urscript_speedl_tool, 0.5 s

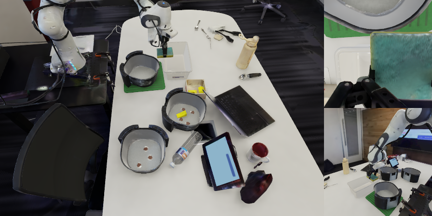R 14 930 1073, 2 100 0, -5 0 100, 71. Camera 1120, 0 83 55, 100 0 0

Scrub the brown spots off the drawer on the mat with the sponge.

speedl(in_tool([-0.099, 0.020, 0.046, 0.00, 0.00, 0.00]), a=5)
rq_move(166)
